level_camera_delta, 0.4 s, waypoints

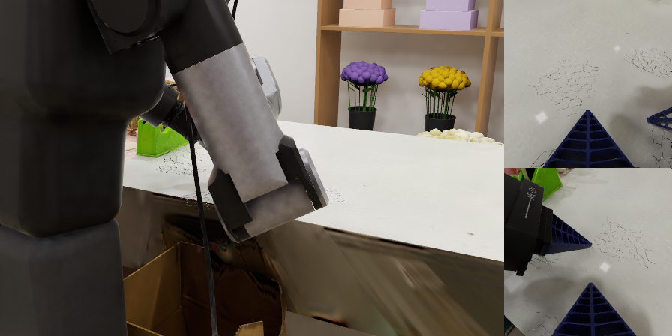R -40 333 1148, -6 59 81, 100 -1 8, 0. L -50 345 1224, 82 56 14, 22 -8 -97, 0. Camera 400, 0 30 95, 100 0 0

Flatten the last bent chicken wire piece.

R452500520500502499500 L460496525498490501500
